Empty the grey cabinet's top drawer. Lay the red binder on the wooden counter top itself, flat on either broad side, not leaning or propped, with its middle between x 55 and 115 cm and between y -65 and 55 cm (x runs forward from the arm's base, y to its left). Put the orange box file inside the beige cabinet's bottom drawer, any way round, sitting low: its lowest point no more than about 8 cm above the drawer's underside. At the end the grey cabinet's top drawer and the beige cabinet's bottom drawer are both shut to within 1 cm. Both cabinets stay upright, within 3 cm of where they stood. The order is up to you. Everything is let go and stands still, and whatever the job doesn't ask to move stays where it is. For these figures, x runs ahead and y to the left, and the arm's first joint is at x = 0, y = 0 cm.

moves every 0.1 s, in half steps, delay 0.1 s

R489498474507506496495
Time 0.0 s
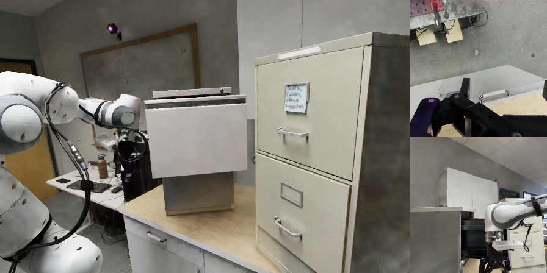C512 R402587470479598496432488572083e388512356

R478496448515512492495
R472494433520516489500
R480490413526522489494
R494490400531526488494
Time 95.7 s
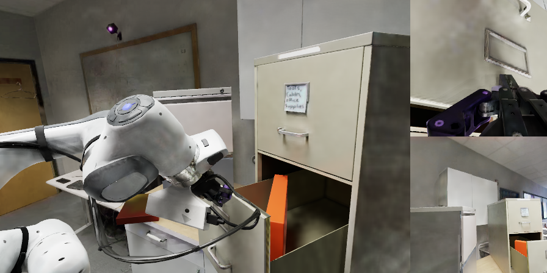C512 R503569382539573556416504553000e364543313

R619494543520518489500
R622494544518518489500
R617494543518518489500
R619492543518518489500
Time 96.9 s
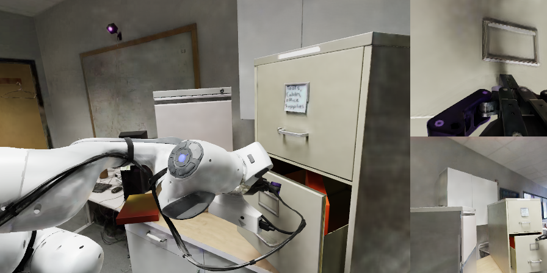C512 R540569400561547564428500569000e397532313

R617488534508514488500
R608488530505512491500
R599488525502512492500
R585488517500510494500
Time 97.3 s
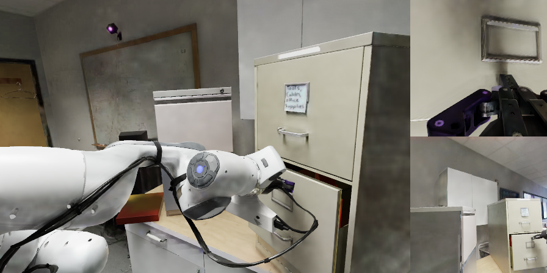C512 R552569406566539564431498572000e411532314

R576488512497508495500
R567488507497506497500
R561488505497506497500
R558488502495506496500
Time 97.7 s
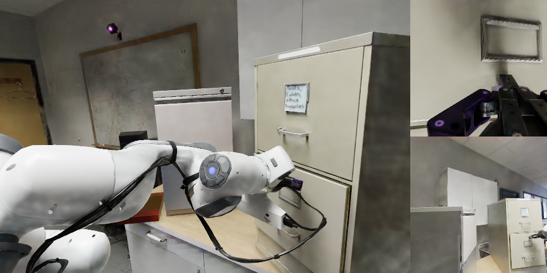C512 R558569409567537564432498573000e419532316

R552488501495506496500
R550488500494506498500
R550488500494506498500
R550488500494506498500
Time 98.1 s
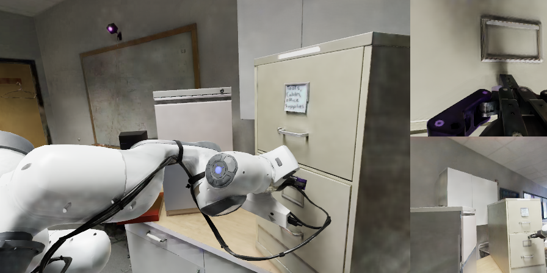C512 R561569411568537564432497573000e422532317

R547488497494506498500
R543488496494506498500
R543488496494506498500
R543488496494506498500
R543488496494506498500
R543488496494506498500
R543488496494506498500
R543488496494506498500
R543488496494506498500
R543488496494506498500
R543488496494506498500
R543488496494506498500
R543488496494506498500
R500500500500500500500
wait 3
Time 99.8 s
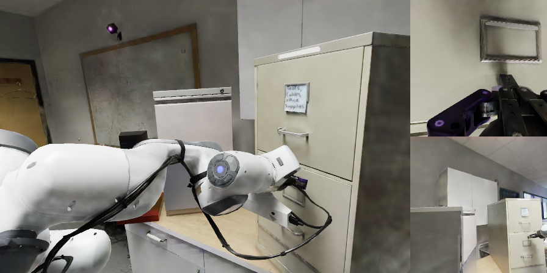C512 R561570411567537564432497573000e423532318

R503496497
R503496497
R503496497
R503496497
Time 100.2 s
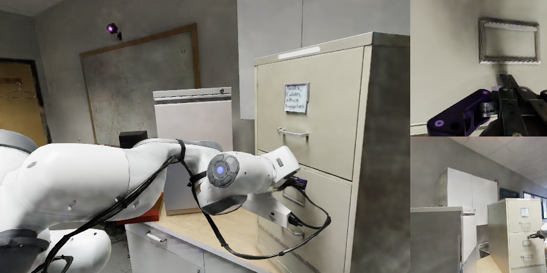C512 R561570412567537564432497573000e423532318

R503496497
R503496497
R483484478500500500514
R464472460500500500510
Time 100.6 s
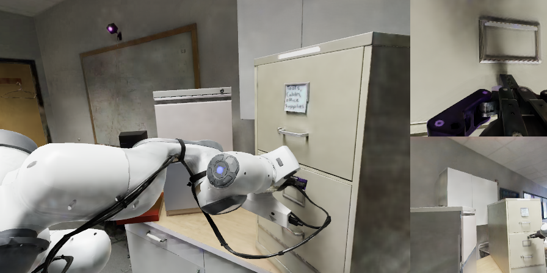C512 R561569411568536564432497573001e422532318

R455470455500500500506
R437460446499498504534
R425450443501496504536
R416438440500496506540
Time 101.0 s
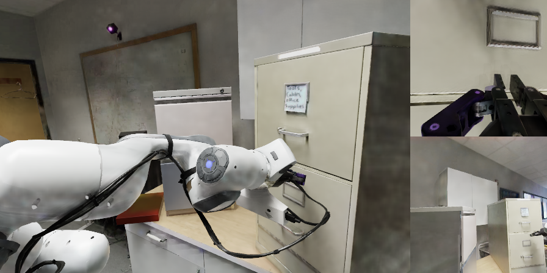C512 R557562404569535563433500574017e413531316

R410432436502498507540
R431458457502498507540
R452484478502498507540
R471508498502496507538
